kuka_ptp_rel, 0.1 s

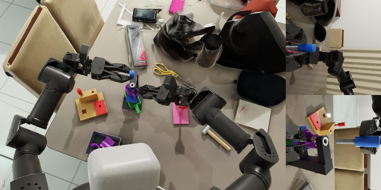R joints -60 -48 73 -94 -54 14 29, 530 -12 137, 29 86 -43, 95 -32 1, 4. L joints -52 31 -37 -72 39 13 -76, 537 27 269, -8 -99 -14, -100 8 0, 19. Camera 32 -48 1164, 42 2 -91, 7 -100 1

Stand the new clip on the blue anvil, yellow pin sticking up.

R: PTP_REL {A1 -0.24, A2 0.31, A3 0.05, A4 0.27, A5 -0.01, A6 0.50, A7 0.07}
R: GRIP(0.0)
L: GRIP(0.0)
